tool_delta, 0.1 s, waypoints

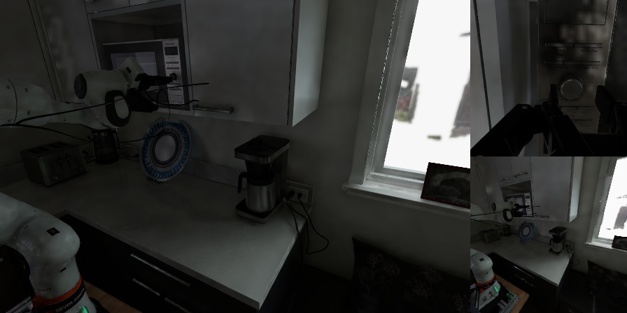R -278 68 1037, 48 2 87, -87 0 48, 44. Camera 710, -1 36 93, 100 2 0

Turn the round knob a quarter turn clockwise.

R497500512500500500499
